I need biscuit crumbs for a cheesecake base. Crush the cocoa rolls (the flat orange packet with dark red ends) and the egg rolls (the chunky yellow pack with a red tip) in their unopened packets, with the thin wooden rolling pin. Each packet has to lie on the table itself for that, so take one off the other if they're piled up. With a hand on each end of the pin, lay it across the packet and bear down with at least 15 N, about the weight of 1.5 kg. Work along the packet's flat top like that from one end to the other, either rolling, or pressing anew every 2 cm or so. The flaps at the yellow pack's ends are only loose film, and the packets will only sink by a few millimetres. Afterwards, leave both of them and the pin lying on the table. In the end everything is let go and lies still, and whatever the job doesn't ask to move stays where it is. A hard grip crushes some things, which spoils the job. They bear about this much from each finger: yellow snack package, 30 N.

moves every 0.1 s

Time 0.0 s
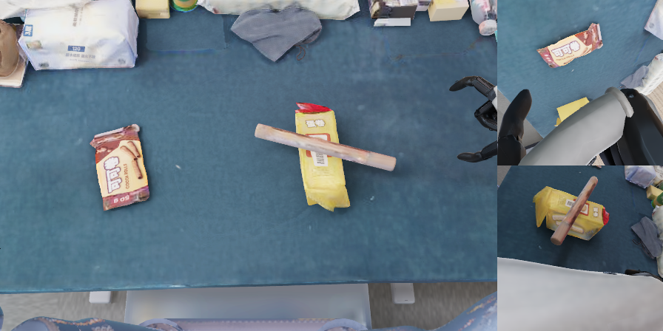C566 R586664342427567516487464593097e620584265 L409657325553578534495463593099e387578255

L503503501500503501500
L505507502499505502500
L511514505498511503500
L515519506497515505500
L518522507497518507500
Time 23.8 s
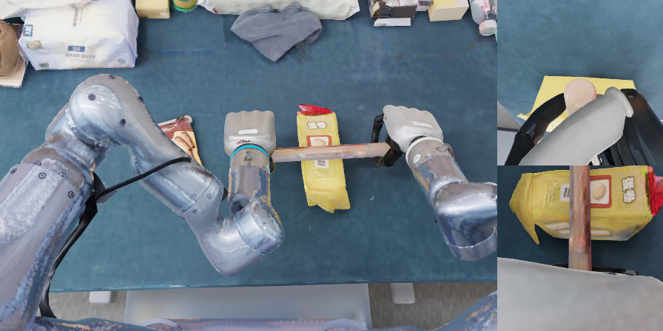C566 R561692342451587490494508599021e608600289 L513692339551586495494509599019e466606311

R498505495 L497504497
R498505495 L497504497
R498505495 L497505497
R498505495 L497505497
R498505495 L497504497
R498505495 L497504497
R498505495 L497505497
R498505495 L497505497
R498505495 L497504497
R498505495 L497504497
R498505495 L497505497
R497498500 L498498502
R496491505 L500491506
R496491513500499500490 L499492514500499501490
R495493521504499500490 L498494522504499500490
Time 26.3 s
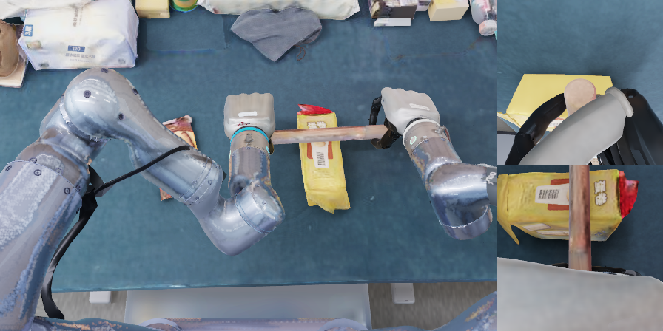C566 R560691351451587493495505600021e606600292 L513691347551586499494505600019e465605312

R497509494 L496509496
R497505495 L497505497
R497498500 L498497502
R496491504 L499491507
R496491512500499501490 L498492514501500501490
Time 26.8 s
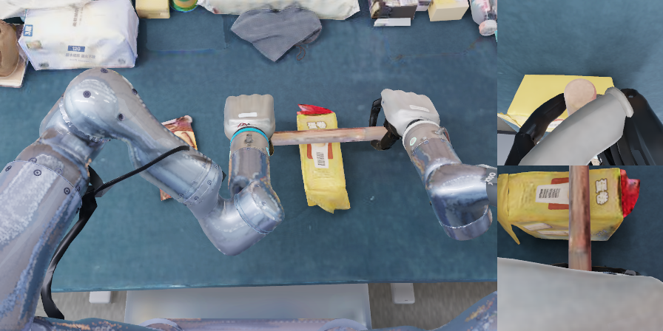C566 R560691351451587493495505600021e606600292 L513691348551586498494506600019e465605312

R495493520504499501490 L497494522504499500490
R495503510504499501490 L496504512503499501490
R496511498 L495511499
R497509494 L496509496
R497505495 L496505498
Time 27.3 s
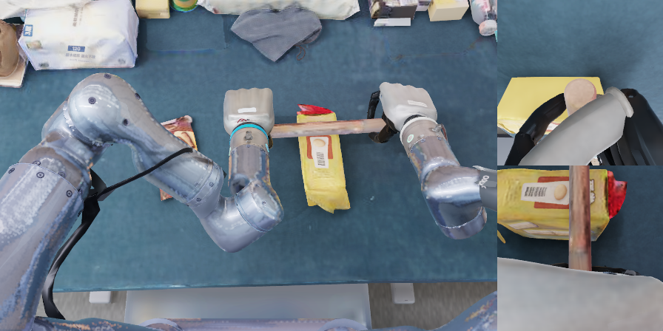C566 R560692354451587497494500600021e605602292 L513692351551586502493501600019e466606312

R497498500 L497498502
R496490504 L498491507
R496491511 L498492513501500500490
R495493516503499500490 L497494518504499500490
R495496515504499500490 L497496518504499500490
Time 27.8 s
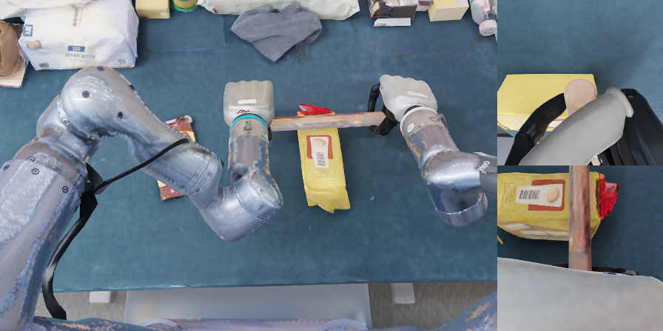C566 R560691358451587496495501600021e604600294 L513691354551586502494502600019e465604312

R496497509 L497497511
R496500503 L497500505
R497502500 L497502502
R497503498 L498503500e504500499
R497504498 L498504500e505500499
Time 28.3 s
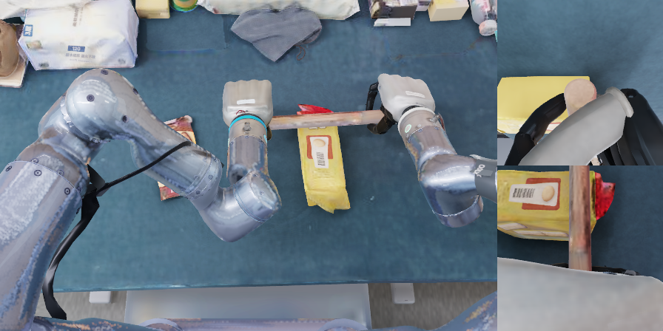C566 R559691358451587498494499600021e604602294 L512692355551586503494500600019e465605312

R497505497 L497505499
R497506495 L497506498
R498506495 L497505497
R498506495 L497505497
R497505495 L497505497
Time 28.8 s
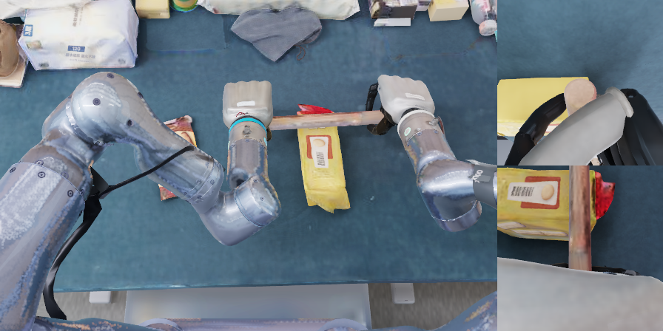C566 R559692358451587499494497600021e604603294 L512692355551586505494498600019e466605312

R497505495 L497504498
R497505495 L497504498
R497505495 L497505497
R497505495 L497505497
R497505495 L497504498
R497505495 L497504498
R497505495 L497505497
R497505495 L497505497
R497505495 L497504498
R497505495 L497504498
R497505495 L497505497
R497498500 L498498502
R497491504 L499490507
R492488503 L494489504
R487487502 L489488502
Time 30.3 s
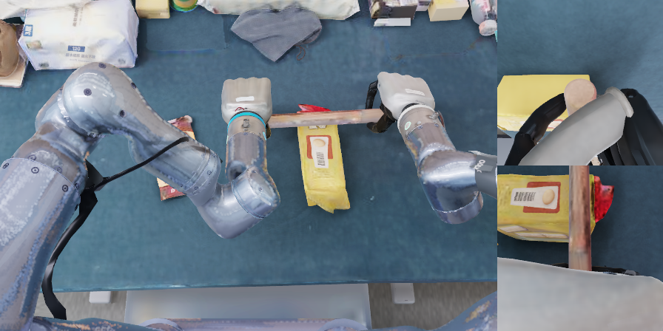C566 R558690358451587497494500600021e603601295 L511690355551586502494501600019e464603313

R477488498501497501490 L478489496501497500490
R469486496501496501490 L470487493501496500490
R464489495501495501490 L465490491501495501490
R463492495502495500490 L464494491502495501490
R474495497502497500490 L474496495502497500490
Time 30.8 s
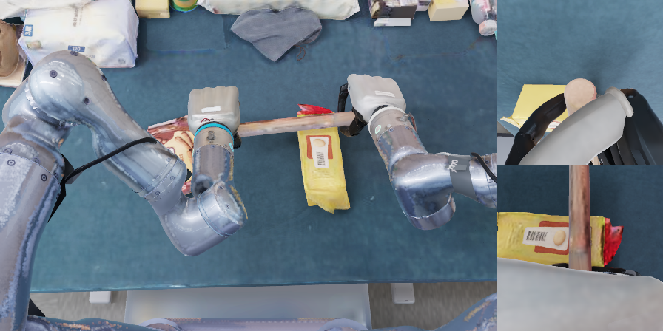C566 R545687355451587494489501599021e597602300 L498687348550586505488501599019e457601315

R473495497501497501490 L474497495502497501490
R467495495501496501490 L469496492502496501490
R473496496501497501490 L474497494501497501490
R473495497502497501490 L474497495501497500490
R467495496502496500490 L468497493502496500490
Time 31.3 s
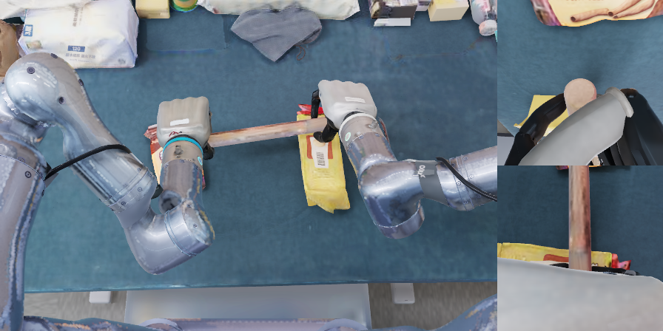C566 R532687351451587491484501599021e589605304 L486687343550586507484501599019e451602315

R473496496501496500490 L474498494502496501490
R473495497502497501490 L474497495502496501490
R466496495501496501490 L467497492502496501490e479506497
R472496496501497501490 L473497494501497501490
R472495497502497501490 L473496496502497501490
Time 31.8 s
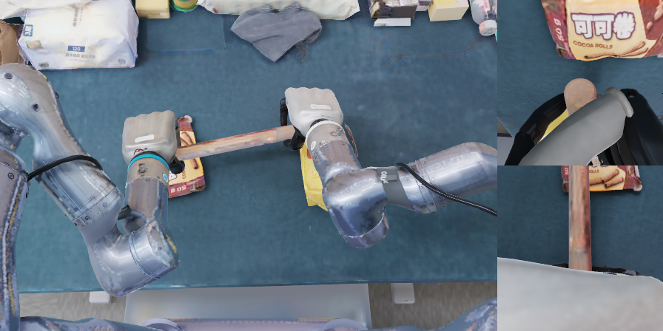C566 R519687348452587489479501598021e580609308 L473687337549586510479501598019e443605313

R466495495502496501490 L468497492502496500490
R473496496501496501490 L474497494501496500490
R473498497501497501490 L474499495502497501490
R466500495501496501490 L468501492502496501490
R475500496501497501490 L476501495502497501490
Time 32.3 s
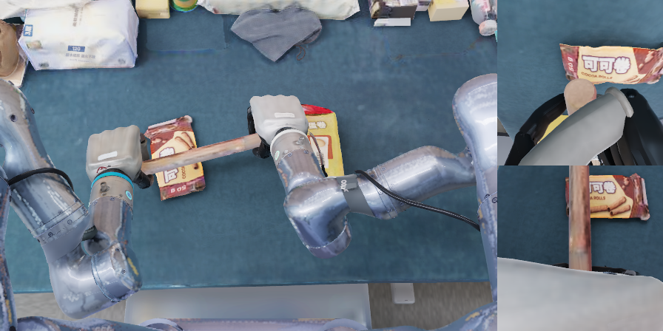C566 R506688344452587486474501596021e569613309 L461688331549586512473502596019e436608311

R481508499 L482509498502498501490
R481515498501498501490 L481516498
R484513497 L485514497501498501490
R489511500 L489512501
R490512501501498501490 L491513502
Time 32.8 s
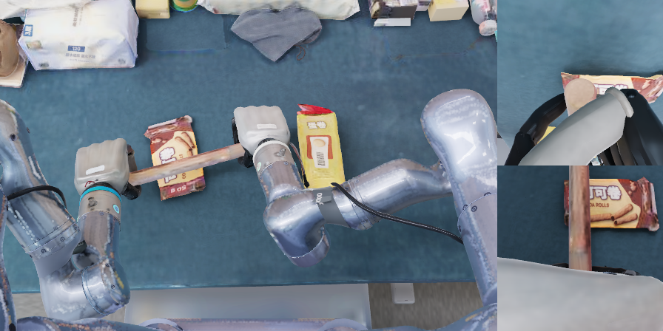C566 R500695343453587486472500596021e563618308 L455695329549586514471501596019e434613308

R491512500 L491513500
R492509500 L492509501
R493507500 L494508501501499501490
R495503501e491498502 L495505502
R495502501e491496503 L495503503
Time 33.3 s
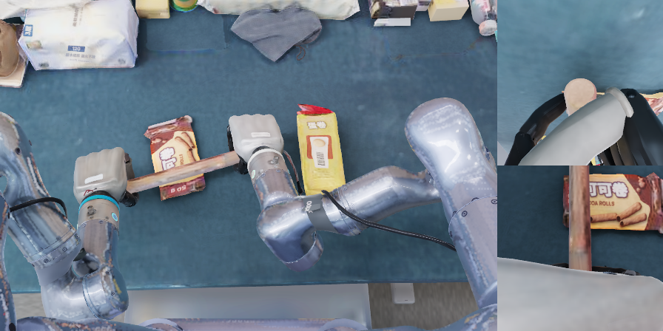C566 R498700342452587485471501596021e560620307 L453700328548586514471501596019e433616306

R495502502 L495503503
R495503501 L495504502e493505495
R495503500 L495505502e493505495
R495502501 L495503503
R496499502 L496500503
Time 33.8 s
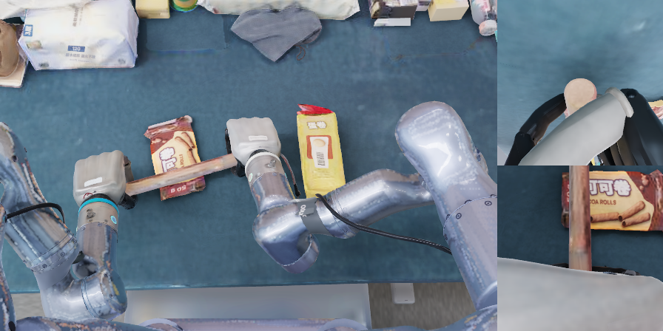C566 R497703342452587485471501596021e559621306 L452703327548586514471501596019e431618305

R496498502e496496502 L497499503
R497497502e496496502 L497498503
R497497502 L497498503
R497496501 L497498503
R497497501 L498498503
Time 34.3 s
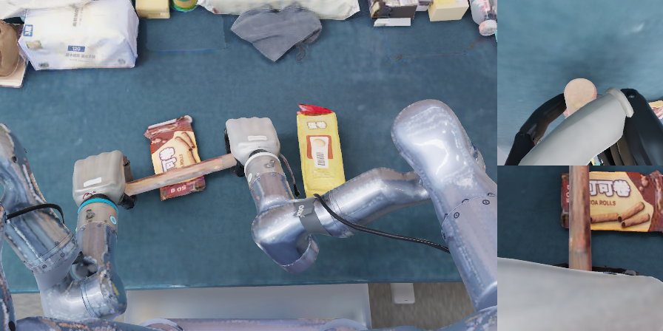C566 R497703342452587485471500596021e558620307 L452703327548586514470501596019e431618305

R498497501 L498499502
R498498501 L498499502
R498499500 L498499501
R498499499
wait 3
R499504499 L499505500
R499508500 L499508500
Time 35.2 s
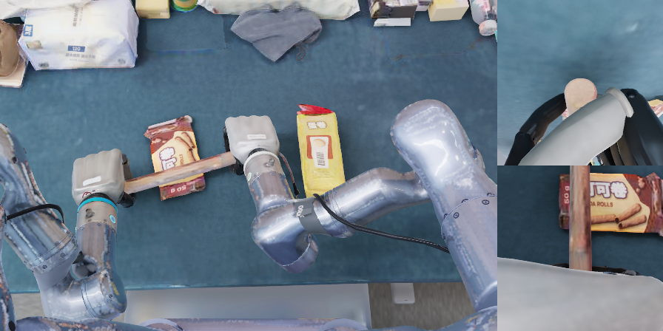C566 R496703343452587486471499596021e557620307 L451703328548586516470499595019e431618304

R499509499 L500508499
R500508499 L501507499
R501507498 L501507498
R501507498e494498501 L501507498
R501508497e493497501 L501507497
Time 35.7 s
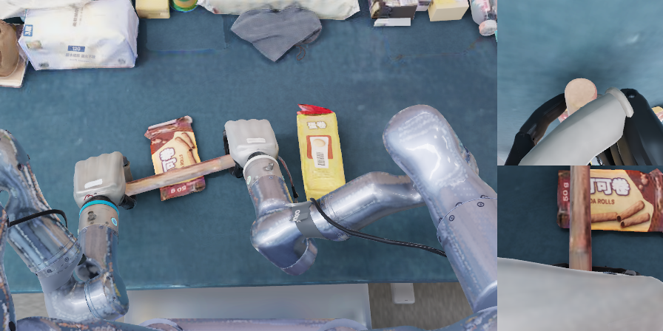C566 R496706343452586486471499596021e556621306 L451706329547587516470499595019e432620303

R501508497 L502507496
R502506497 L502505496
R502504497 L502503496
R502504497 L502503496
R502504497 L502503496
R502504497 L502503496
R502504497 L502503496
R501504497 L502503496
R501504498 L502503496
R501503498 L502503496
R501503498 L502503496
R501503498 L502503496
R501503498 L502503496
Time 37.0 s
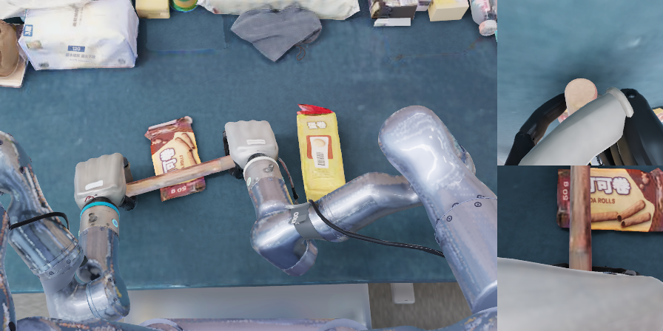C566 R496706343451586487471498596021e555621306 L451707329547587517470498595019e432621303

R501503497 L502503496
R501503497 L502503496
R501503498 L502503496
R501503498 L502503496
R501503498 L502503496
R501503497 L502504496
R501504496 L502504495
R501504497 L502504495
R501504497 L502504495
R500497501 L502498500
R499490505 L501491505
R497491513 L499492513
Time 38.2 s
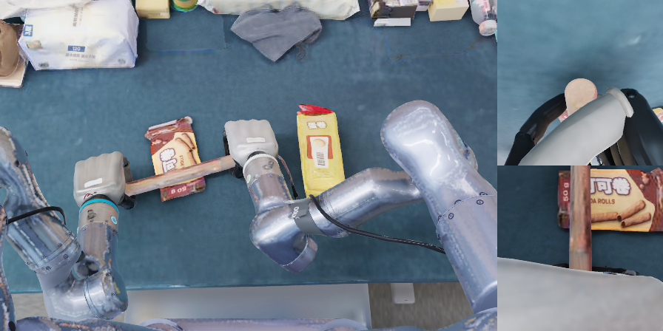C566 R496705343452586485471501596021e555620307 L451705329548587515470500595019e431619304

R494493522e493488506 L496495521
R497503511e491496502 L498505509
R500510499 L501511497
R501509495 L502509493
R501504497 L501505495
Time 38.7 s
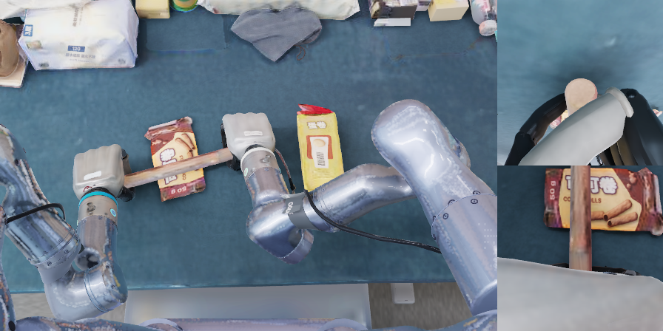C566 R495706347451586487471498596021e553619307 L450707333547587517470498595019e431618304

R500497501 L501498500
R499490506 L501491505
R496491513 L499492512
R495493521 L497495520
R497503510 L499505508
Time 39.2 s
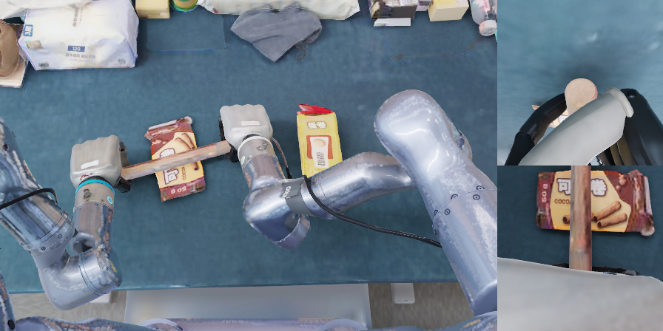C566 R494705350452586485471500596021e553616309 L449705336548587515470500595019e430614306

R500510499 L501511497e498513492
R501509495 L502510493e497512492
R501504497e495499500 L502505495
R500497501e496491504 L502498500
R499490506 L501491505
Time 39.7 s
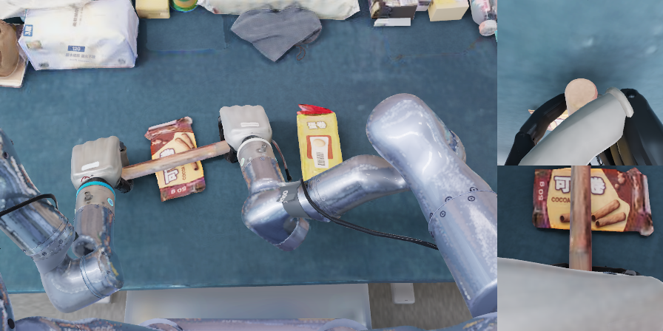C566 R494706350452586485471500596021e551617308 L448706336547587515470499595019e429615305

R497491512 L499492511
R496493517 L498495516
R497496515 L498498514
R498499508 L500501507
R499501503 L501503501
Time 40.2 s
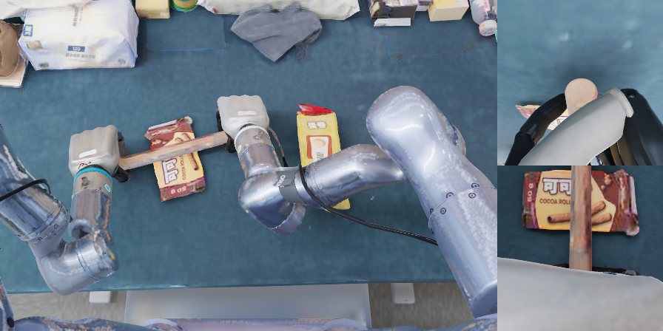C566 R493705355452586485471500596021e550615309 L447705341548587515470500596019e428612307

R500503499 L501504497
R500503499 L501504497
R501504498e494500499 L502505496
R501505498e493499499 L502506495
R501504498 L502505495
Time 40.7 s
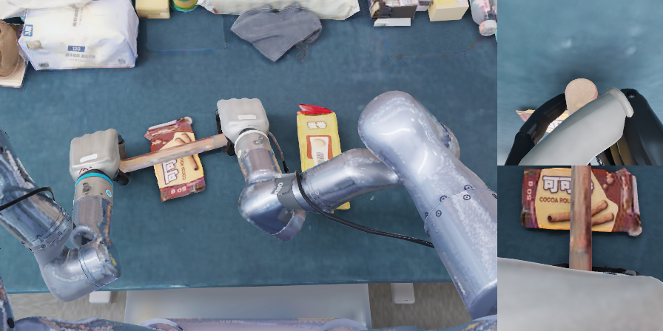C566 R492706354452586486470499595021e549615309 L447707340547587517470498595019e428614306

R501504497 L502505495
R501504497 L502505495
R501503497 L503505495
R501503497 L503504495
R501504497 L503505495
R501504497 L503505495
R501503497 L503505495
R501503497 L503505495
R502504497 L503505495
R502504497 L503505495
R501503497 L503505495
R501503497 L503504495
R501504497 L503504495
R501497502 L502498500
R500490506 L502491505
R498491513 L500492512
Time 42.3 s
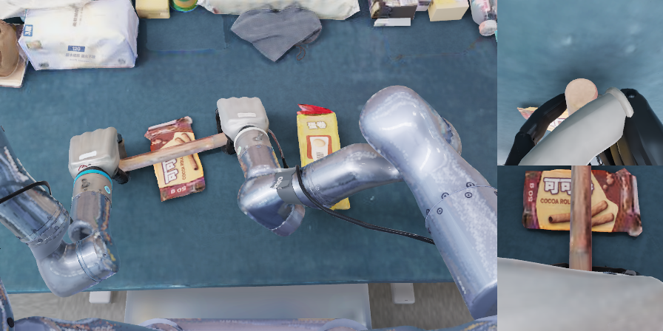C566 R492706355452586484470501596021e549614309 L447705341547587514470500595019e428612307

R496493521 L497495519
R497503510 L499505508
R499510498 L501511496
R501509495 L502509492
R501504497 L503505495
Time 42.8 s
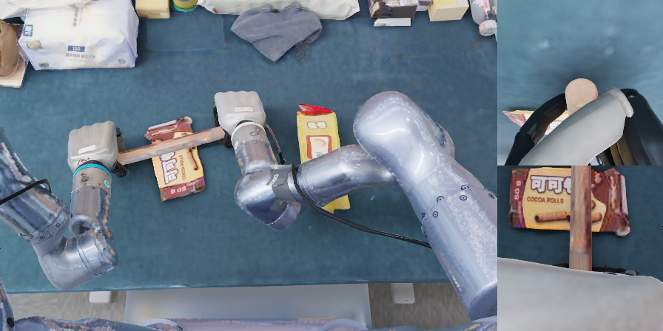C566 R491706358452586487470498596021e547615309 L446707344547587517470498595019e428612307

R501497502 L502498500
R500490507 L502491505
R498491514 L499492512
R496493521 L497495519
R498503510e491500498 L499505508
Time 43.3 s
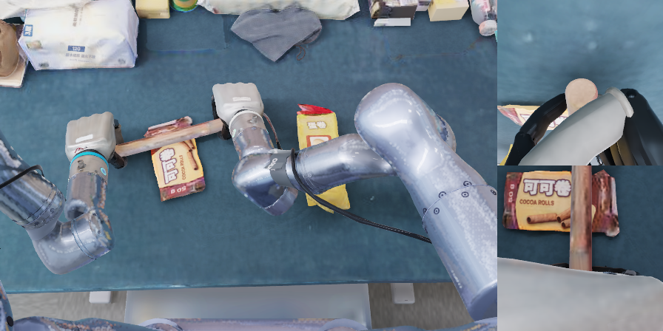C566 R490705361452586485470500595021e547613309 L445705348547587515470500596019e427608308

R500510498e491506496 L502511496
R501508495 L502510492
R501504497 L502505495
R500497502 L502498500
R500490507 L501491505
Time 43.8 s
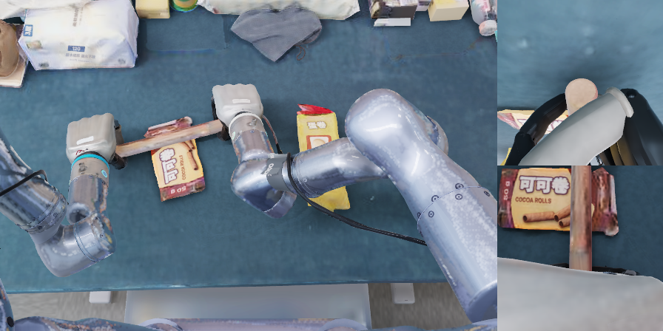C566 R490706361452586485470500596021e545613309 L445706348547587515470499595019e427610307

R499490513 L499492511
R497493518 L498495516
R497496516 L498498514
R499499508 L499501506
R500501502 L501503500e497506496
